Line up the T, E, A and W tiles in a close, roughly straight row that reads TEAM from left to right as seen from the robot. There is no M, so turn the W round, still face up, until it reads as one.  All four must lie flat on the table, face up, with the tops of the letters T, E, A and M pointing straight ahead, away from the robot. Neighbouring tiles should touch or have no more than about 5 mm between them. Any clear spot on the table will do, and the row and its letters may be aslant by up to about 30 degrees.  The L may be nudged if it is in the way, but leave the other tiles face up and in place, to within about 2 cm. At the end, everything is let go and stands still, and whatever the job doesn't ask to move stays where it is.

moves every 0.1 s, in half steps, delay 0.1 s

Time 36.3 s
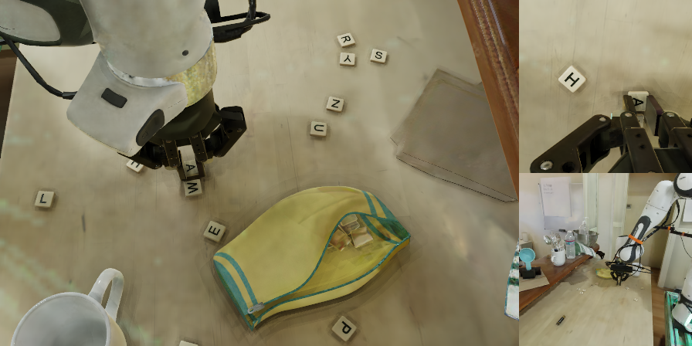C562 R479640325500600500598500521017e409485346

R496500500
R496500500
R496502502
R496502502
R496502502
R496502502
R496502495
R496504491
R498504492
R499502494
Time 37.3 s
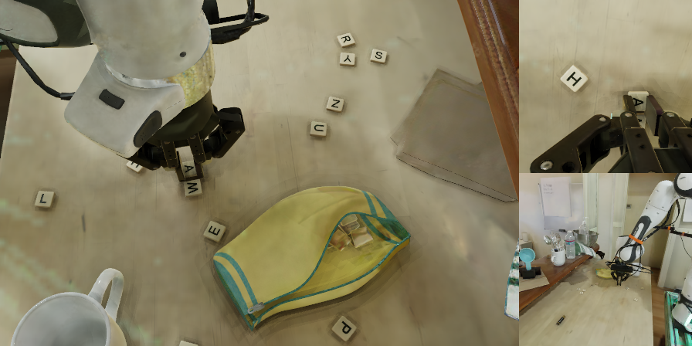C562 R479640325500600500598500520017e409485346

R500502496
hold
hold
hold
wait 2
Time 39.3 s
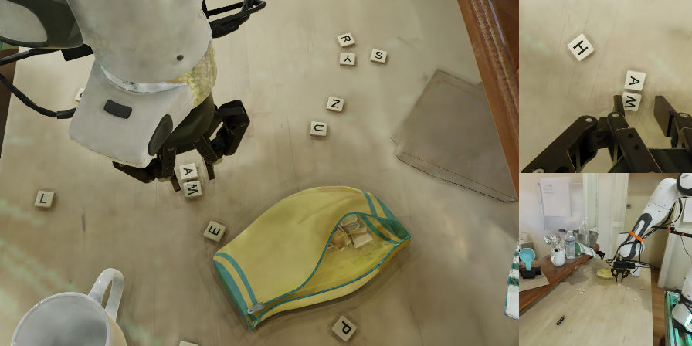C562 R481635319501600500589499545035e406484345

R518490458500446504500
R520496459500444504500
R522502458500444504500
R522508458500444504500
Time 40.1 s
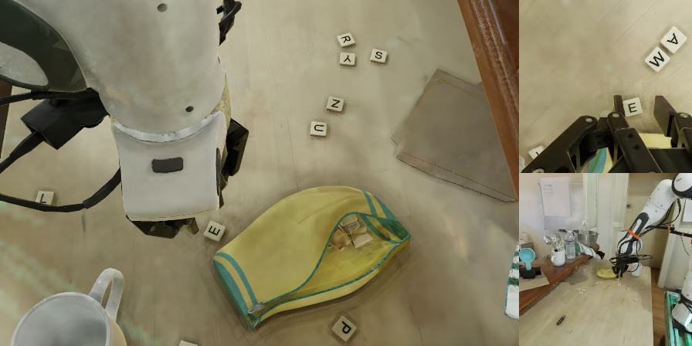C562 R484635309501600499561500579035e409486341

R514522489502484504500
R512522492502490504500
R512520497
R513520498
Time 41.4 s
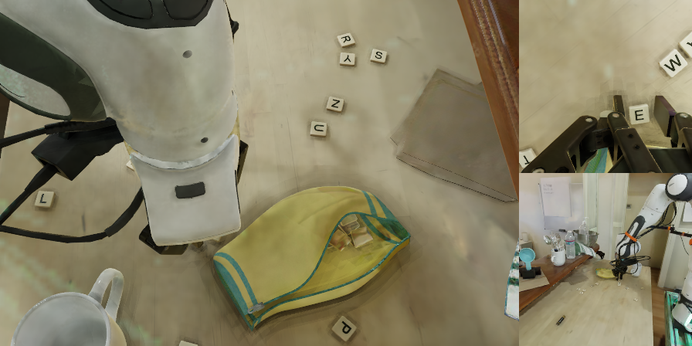C562 R484640308499600501556500583035e414489339

R513504498
R508504498
R504504498
hold
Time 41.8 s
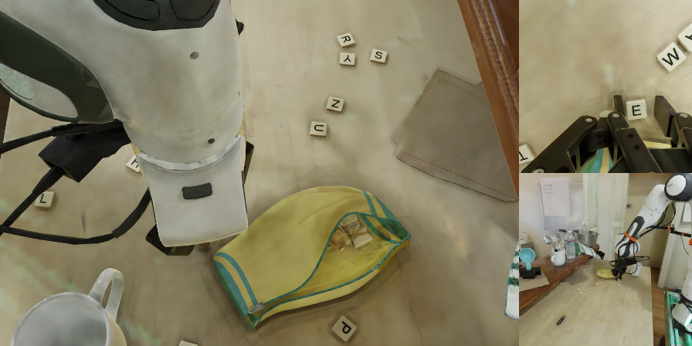C562 R486640308500600501556500583035e415489339

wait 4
R500496500
R500496500
R500496500
R498496501
R498496501498500501464
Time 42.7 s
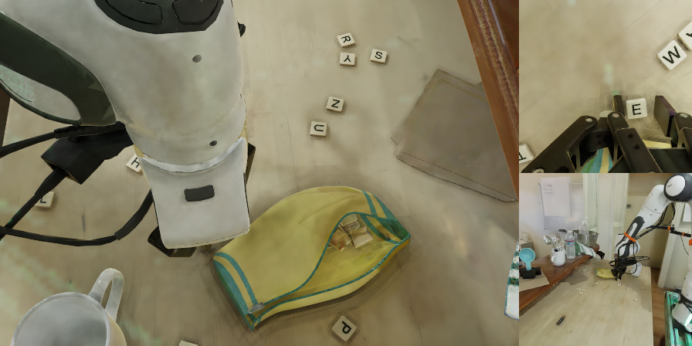C562 R486640308500600500556500583034e415489338

R498496501498500501464
R498496501498500501468
R496498502498502501478
R496498502498502501482
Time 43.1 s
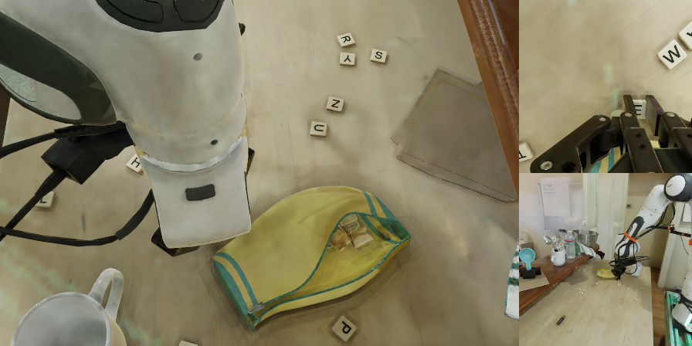C562 R486640308500600500556500583017e415489338

R496498502500502500482
R496484502500502500482
R496470502
R495464504500516500490
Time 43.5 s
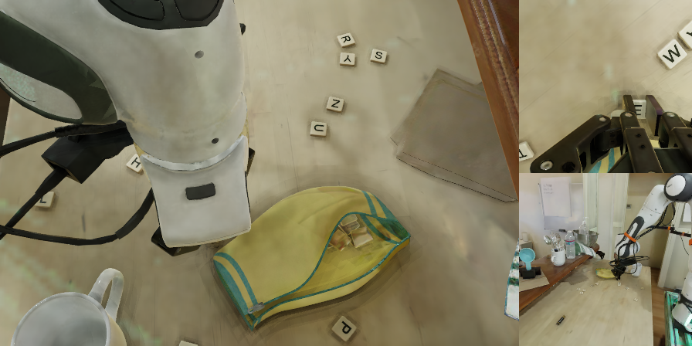C562 R487639307500600500556500583017e414489339

R491464509501532502490
R487474511501570502490
R485484510502604504490
R482492509504626503490
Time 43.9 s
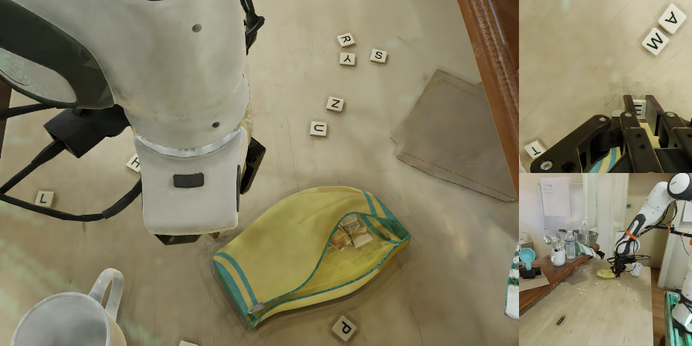C562 R488635307501600499577500563017e412488340

R485496510504636503490
R485496510504642500490
R487496511504644500490
R488496512506646499490
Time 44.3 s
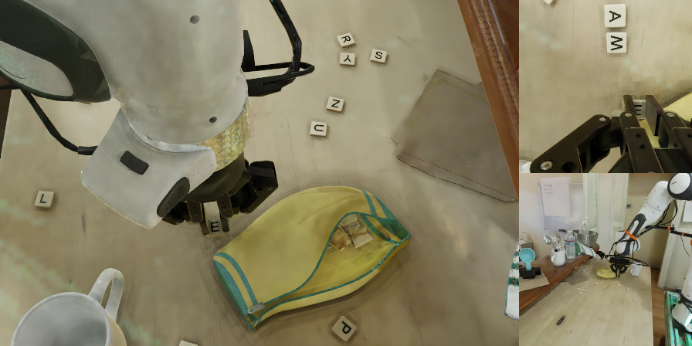C562 R487635307501600497600499498017e412487342

R488496512506646499490
R481494534506618499490
R474490557504590500490
R468488576504570500490
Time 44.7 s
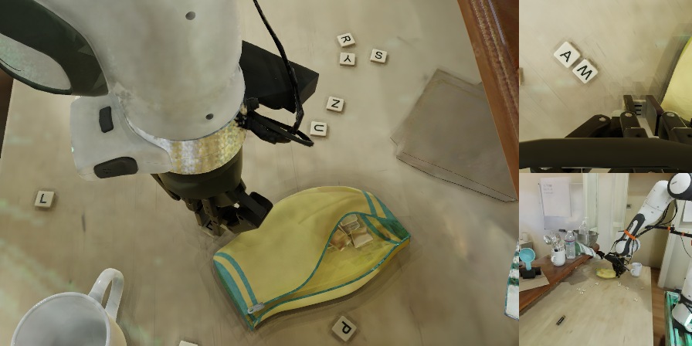C562 R487635309500600497580498439017e411487345

R466488585504562500490
R463488584504558500490
R460490579504556498490
R461496572502552499490
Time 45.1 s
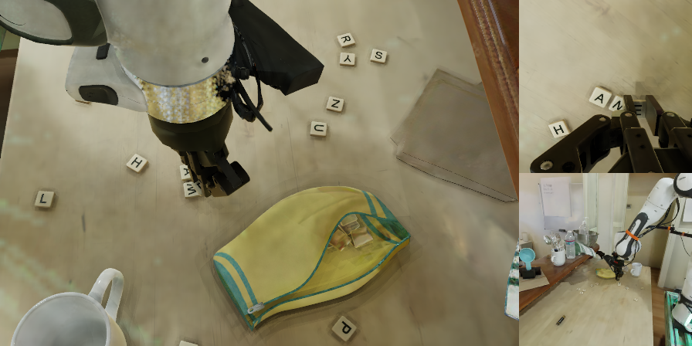C562 R483634324499600499555500416017e408484348

R466500563501546497490
R473504549501538497490
R479508539501530497490
R481510529501526497490
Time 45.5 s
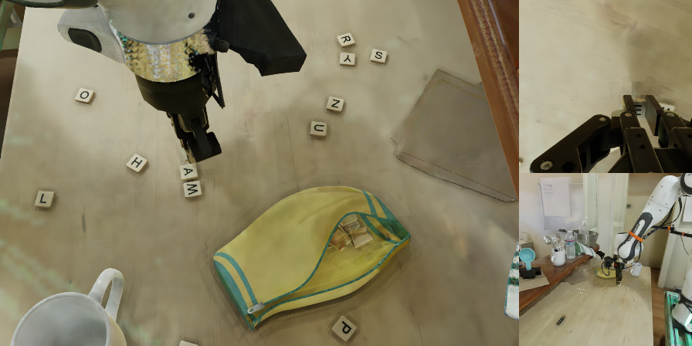C562 R480635331499600500539500408017e405483350

R485510525501520497490
R488510521501518497490
R493512517501512497490
R496516511501508497490
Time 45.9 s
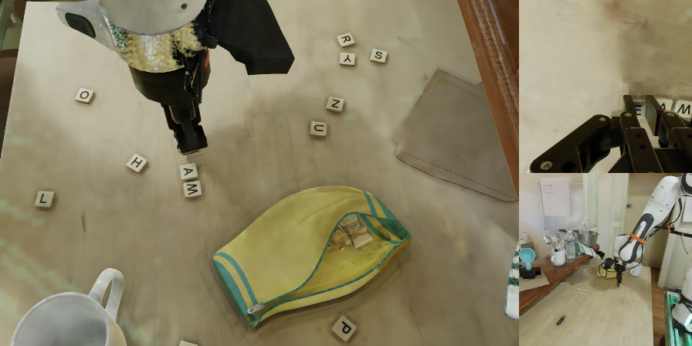C562 R478637334499600500531500405017e405483351

R499518507
R500520504
R500522504
R500520504
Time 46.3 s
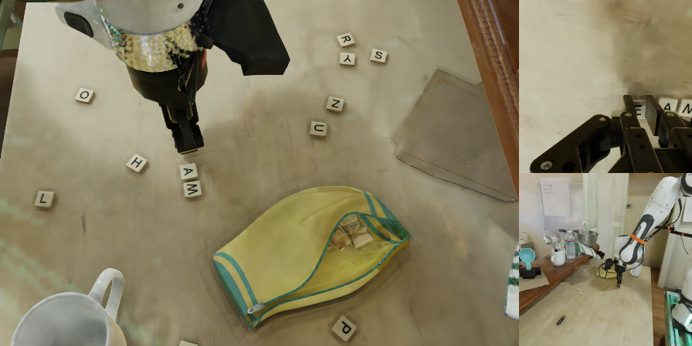C562 R477638334499600499531499405017e406484351

R501516506
R503514505
R503510505
R503510505
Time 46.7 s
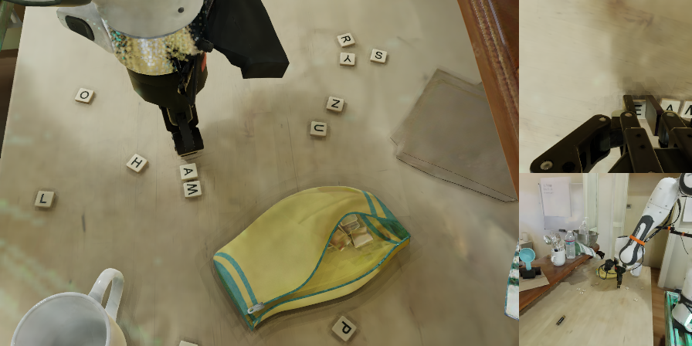C562 R477639334499600499531499405017e407484351

R503510505
R502510504
R501508502
hold
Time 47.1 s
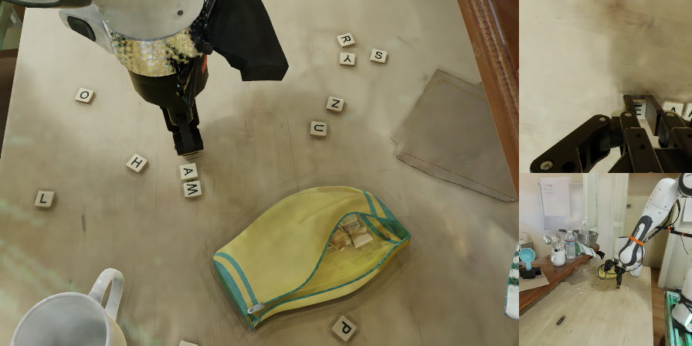C562 R477640335500600500528500404017e408484351

hold
hold
hold
R500498500500498500514
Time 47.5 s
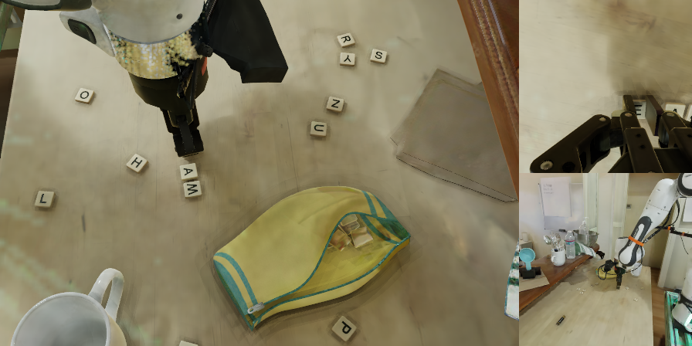C562 R478640335500600500529500404017e408485351

R500498500500498500511
R500498500500498500511
hold
hold
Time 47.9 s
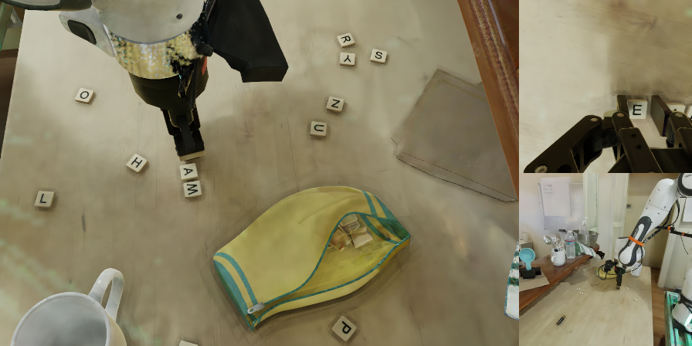C562 R478640335500600500530500405029e408484351

hold
R500482500
R500466500
R500446478498486501500
R497432457499472503500
R493430430498466505500
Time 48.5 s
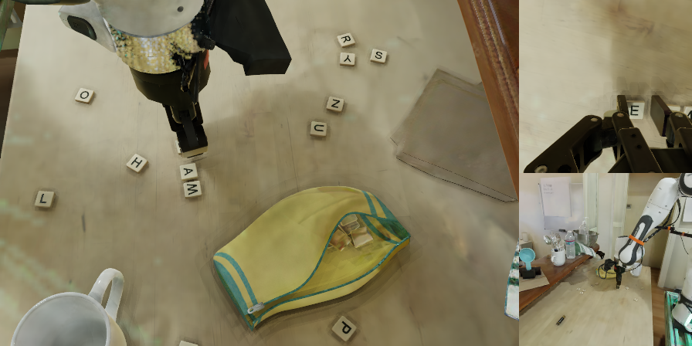C562 R479637334501600500535500406029e405483351

R492434410498466505500
R491440398498466505500
R489458423498476505500
R489468423498476505500
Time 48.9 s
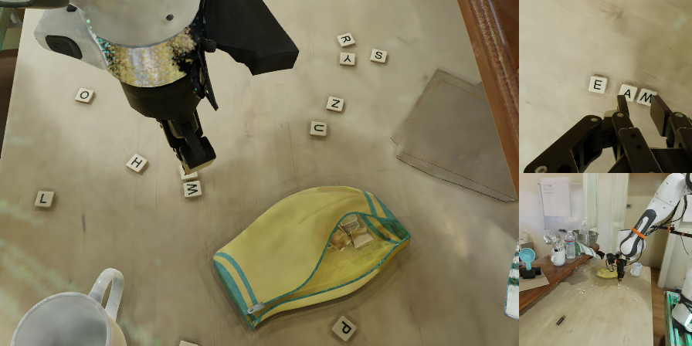C562 R479629322501600500549499413029e400482348

R489472418497472508500
R492474406497468508500
R495476393495468509500
R498482385495468509500
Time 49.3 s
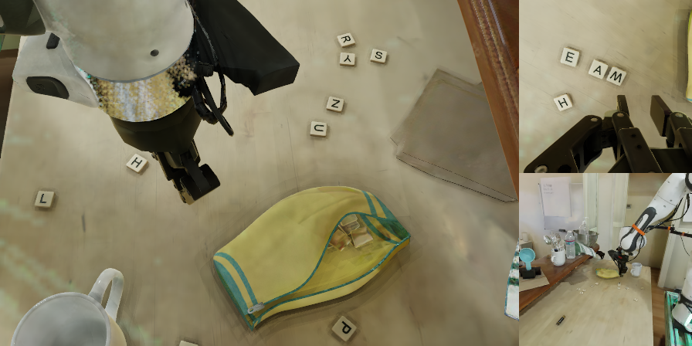C562 R480625311502600500561498421029e399482346

R499490387495466509500
R501500386496464511500
R504508389496462511500
R505512404496468511500
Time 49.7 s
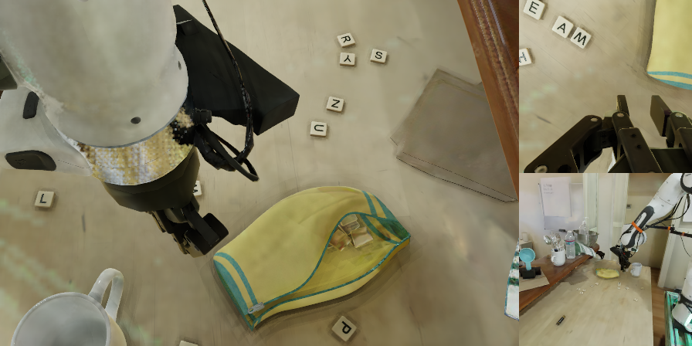C562 R481624294502600497576497435029e402483343

R506518417498470510500
R506522430501470511500
R505522437500472509500
R503518452502480508500
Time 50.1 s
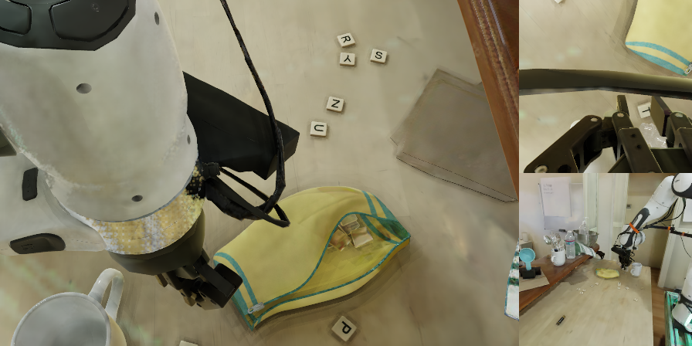C562 R482626285501600495584497446029e407485341

R503518461502488508500
R502518468503494505500
R502516472503498505500
R500516473503500505500
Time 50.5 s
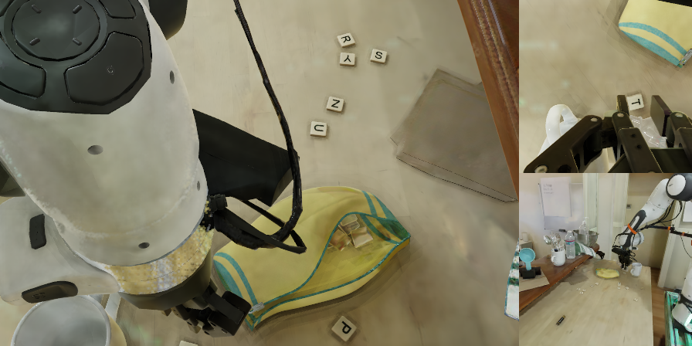C562 R482628281500600495587498451029e411487340

R500514478
R501516479
R502518481
R502518481
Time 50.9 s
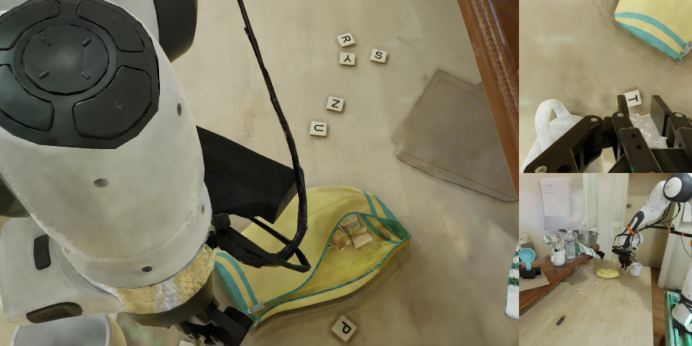C562 R482629279499600495587498451029e413488339

R501514484
R500510487
R500506491
R501504493
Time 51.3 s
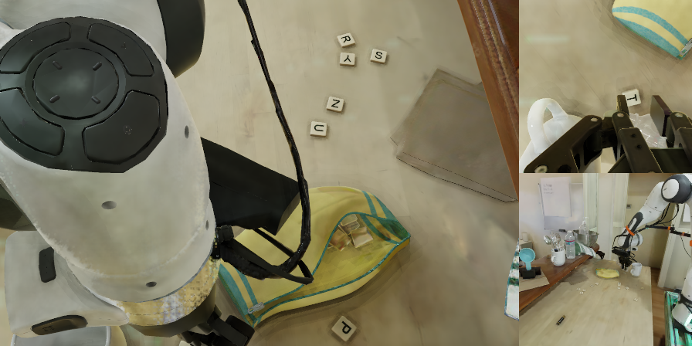C562 R483631278499600495587499451029e415489338

R499504494
R498504496
hold
hold
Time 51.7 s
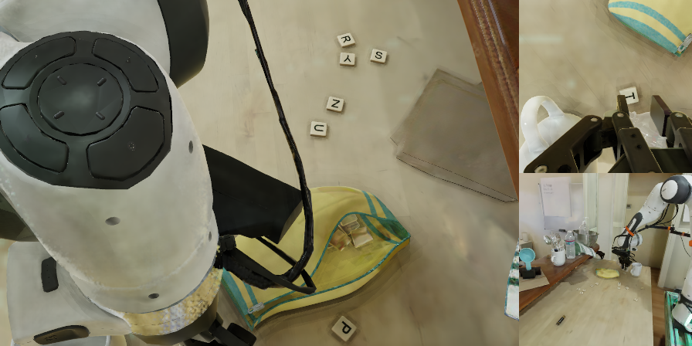C562 R483632277498600495587499450029e415490337

hold
hold
hold
hold
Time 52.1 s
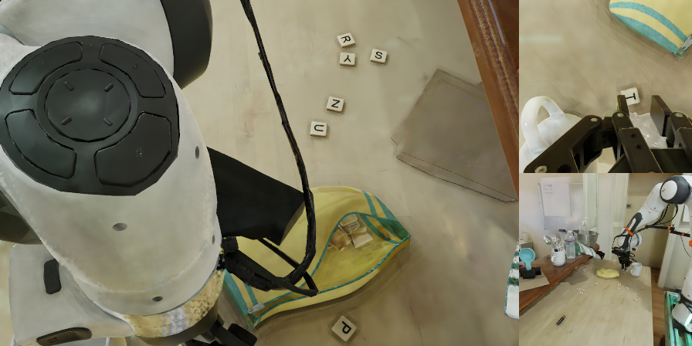C562 R483632277498600496587500451029e416490337

hold
R498504501500500500506
R498510501500500500506
R498512501500500500505
R497516499
R499520498
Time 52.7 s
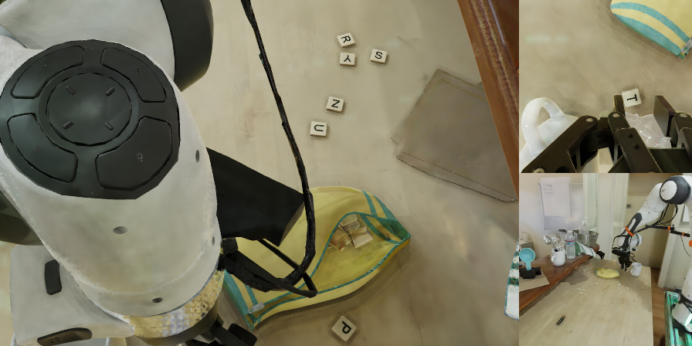C562 R482633277497600496587501450035e416490337

R500520496
R502522495
R505522493
R506520490
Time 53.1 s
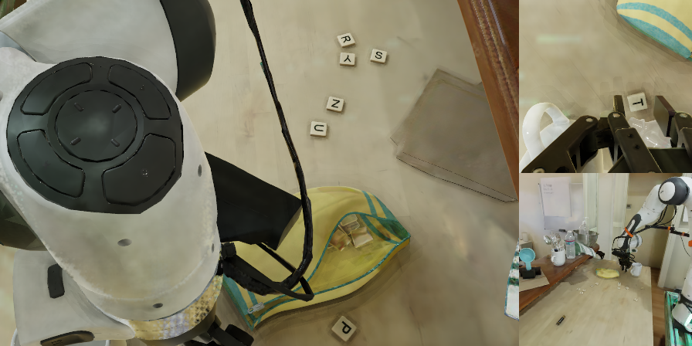C562 R481635278496600498587502450035e417491336

R506522490
R506522490
R506518490
R508516489
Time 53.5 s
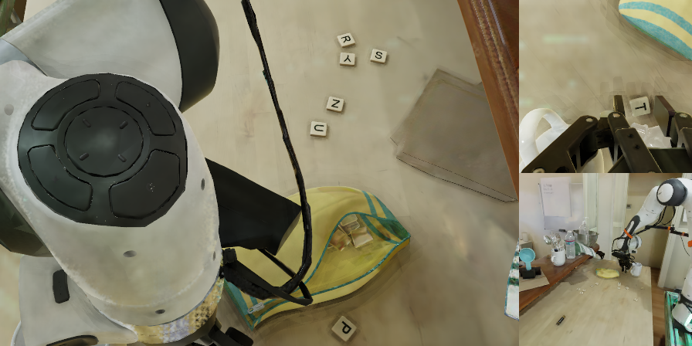C562 R481637278496600498587503450035e419492336

R508514489496500495500
R508514489496500495500
R508512489496500495500
R506510490496500495500
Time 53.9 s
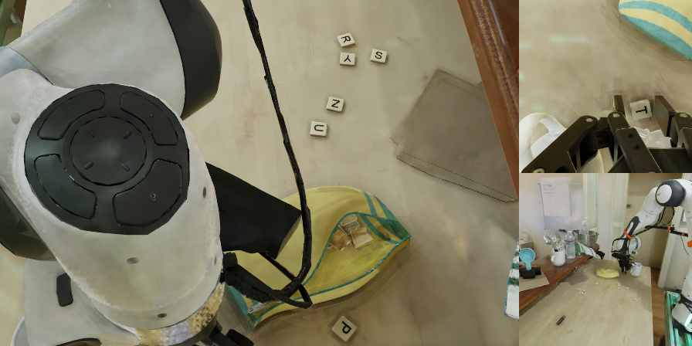C562 R481639278496600498587503450035e420493336

R506508490496498495500
R506506490496498495500
R506504490496500495500
R507504492496500495500
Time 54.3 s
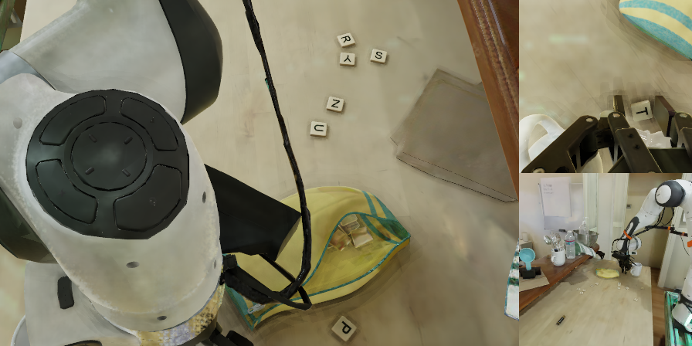C562 R482639277497600497587502450035e420493335

R505504493
R503504496
hold
hold
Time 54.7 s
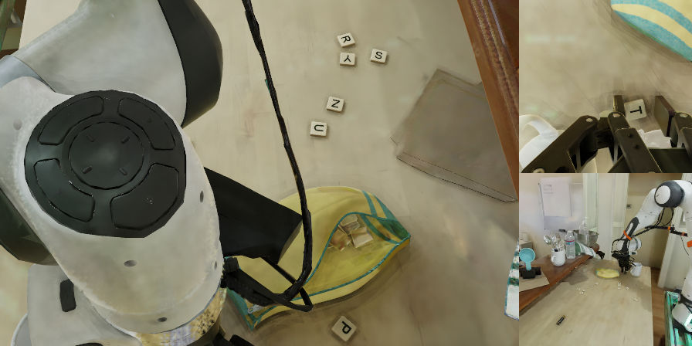C562 R483640276498600496587500450035e421494335

hold
hold
hold
hold
hold
hold
R497498504
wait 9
R500496500500500500464
R500496500500500500465
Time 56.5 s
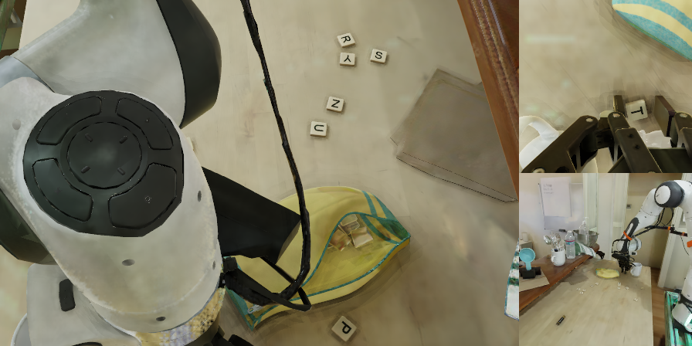C562 R482640277498600496587500450031e421494335

R500498500500500500468
R500500500500500500478
R498500501500500500480
R500500500500500500480
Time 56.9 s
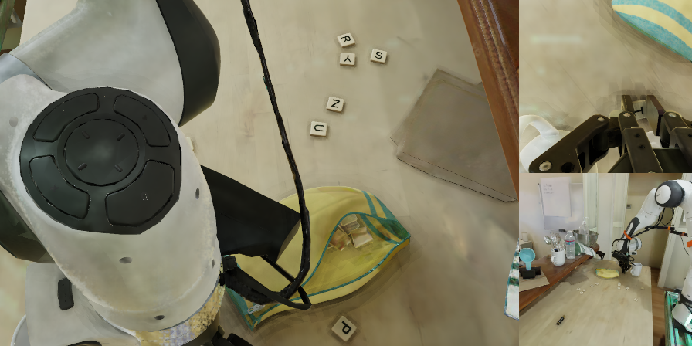C562 R482640277498600496587500450020e420493335

R500500500500500500480
hold
R502496504
R506492508
R506478513
R504464518
R498448532
R490434543
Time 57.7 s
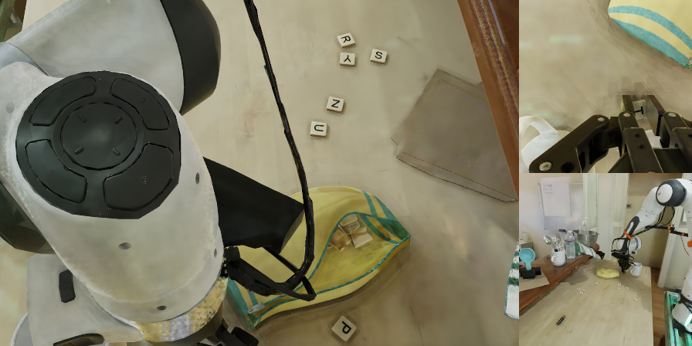C562 R485635279501600496587498451019e417491337

R479432563501496506490
R470436577501490506490
R469450568501492506490
R467466574501486506490
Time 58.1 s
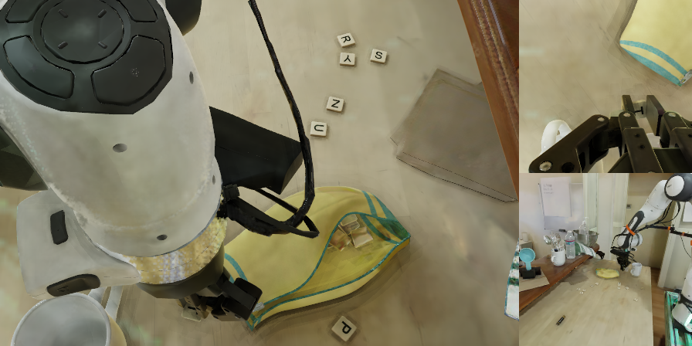C562 R484628288501600497590498456019e410487341

R465478579499480507490
R467486587499476507490
R468496595498474505490
R473500595499472503490
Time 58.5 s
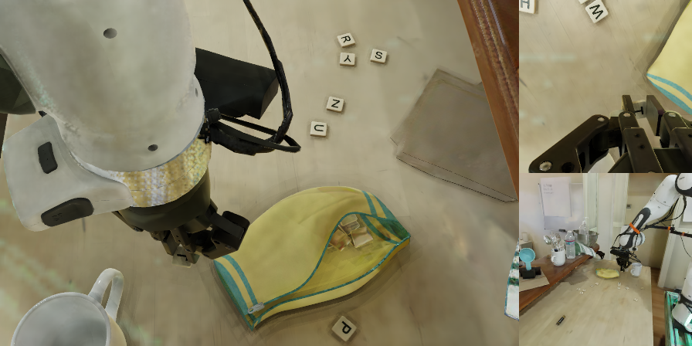C562 R480626301500600498594500467019e403483344

R476504594499472503490
R481510589498470501490
R485516587497468499490
R485520585497468499490
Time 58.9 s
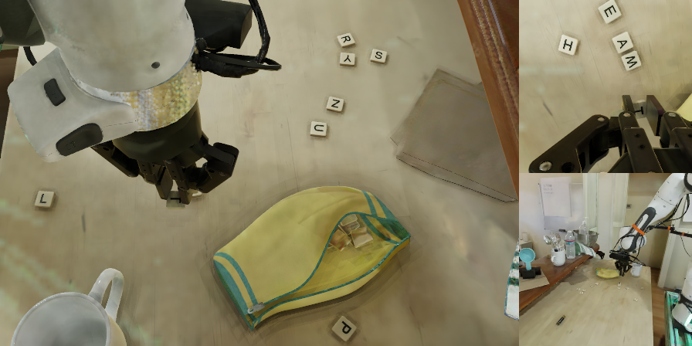C562 R477628318499600499598500483019e399481347

R488514557497476499490
R490516558497476499490
R494518561497472499490
R494522570498470501490
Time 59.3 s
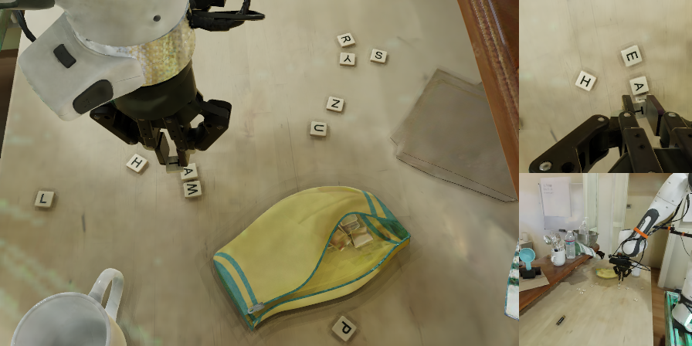C562 R476631327500600499600500493019e398481349

R497516553498478501490
R498518547500476500490
R501518539499476498490
R502520537500474500490
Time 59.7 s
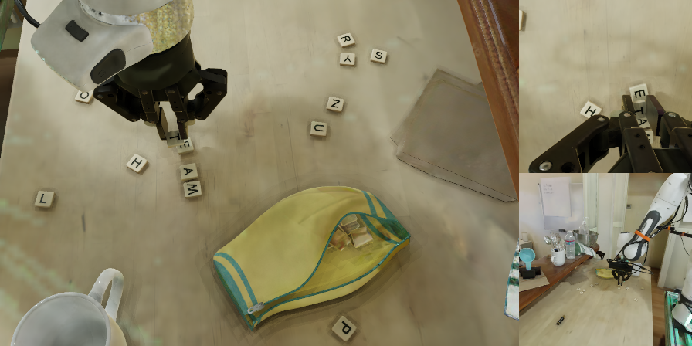C562 R474633336500600500600500508019e399481351

R503520534500480500490
R505522529500482500490
R507524523500486500490
R507524519500488500490
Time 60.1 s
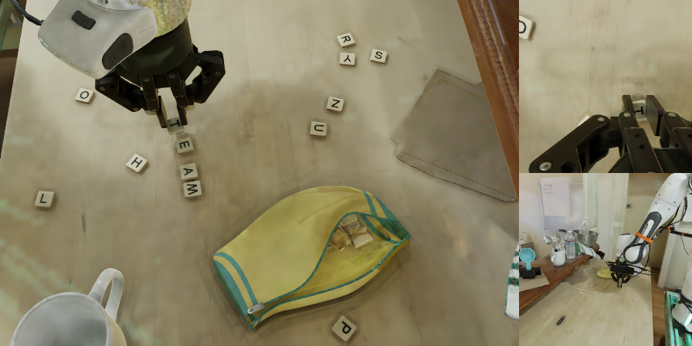C562 R474634340500600500599500517019e399481351

R508526516501490502490
R508522512501492502490
R509524509
R510524506
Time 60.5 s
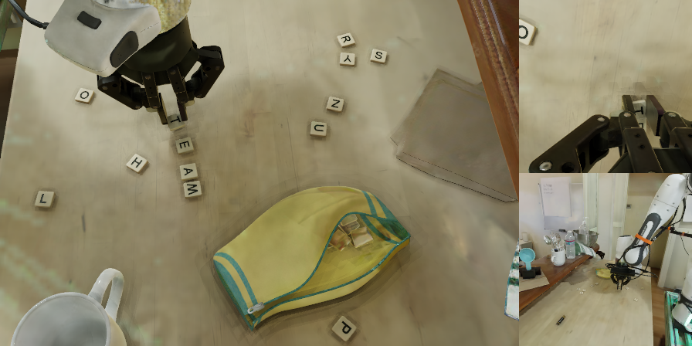C562 R473636342500600500598500521019e401482352

R512524506
R511524504
R511520504
R512516501
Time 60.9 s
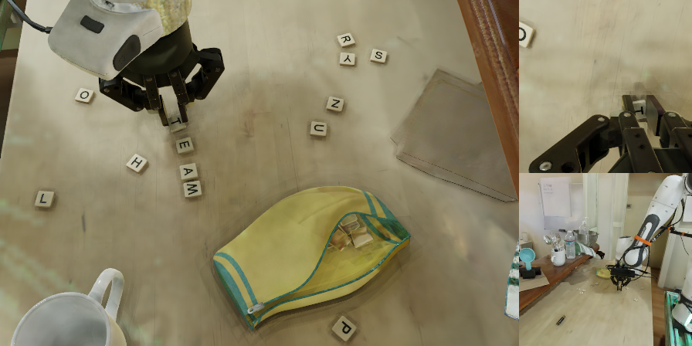C562 R473638343500600500598500522019e402482352

R512512501
R512512501
R512510501
R512510501
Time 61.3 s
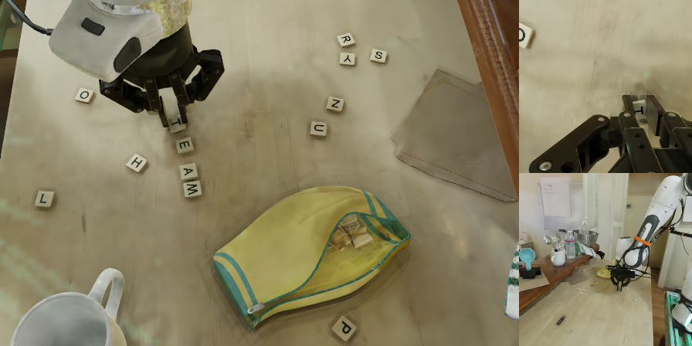C562 R473639343500600500598500522019e404483352

R511508499
R510506497
R505502497
hold
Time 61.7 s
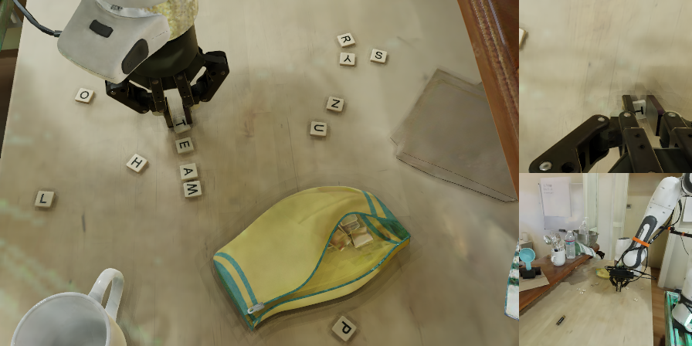C562 R475639343500600500598500522019e405483352

hold
hold
hold
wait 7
R497500499500500500515
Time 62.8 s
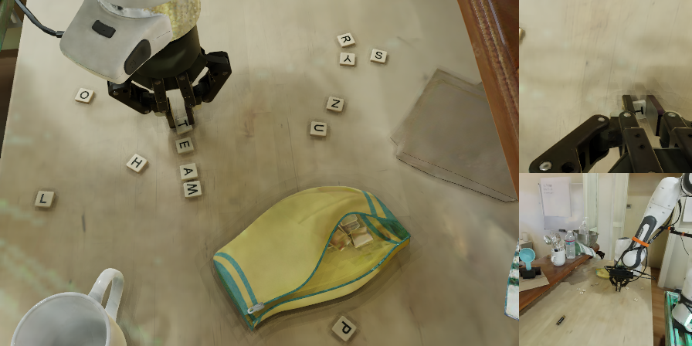C562 R475639343500600500598500522019e405483352

R497500499500500500515
R497500499500500500515
R498498501500500500507
R503496501500492500500
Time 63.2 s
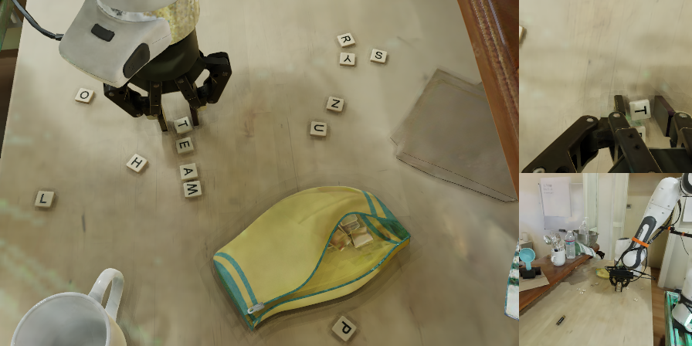C562 R474640343499600500598501521034e406484352

R504496500499484498500
R505496497499480498500
R507498497499478498500
R507498497499484498500
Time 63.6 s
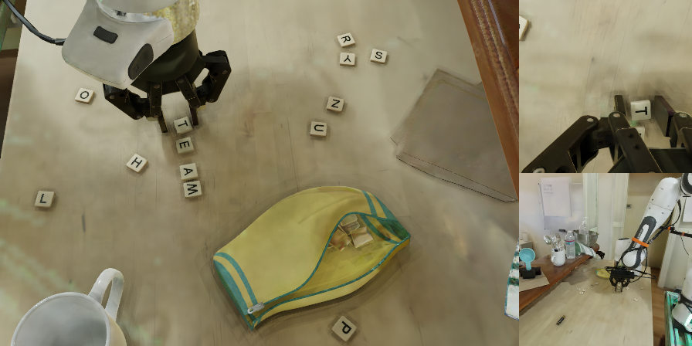C562 R474640343499600500595501530034e406484352

R507498497499492498500
R507498497
R507498497
R507498497
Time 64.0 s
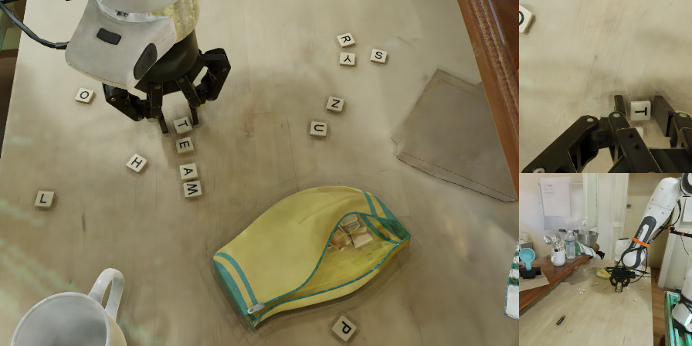C562 R474640343499600500595501532034e406484352

R507498497
R505498497
hold
hold
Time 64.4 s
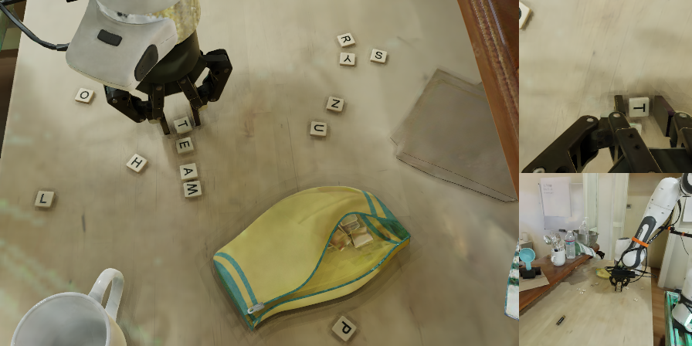C562 R475640342500600500595500532034e406484352

hold
hold
hold
hold
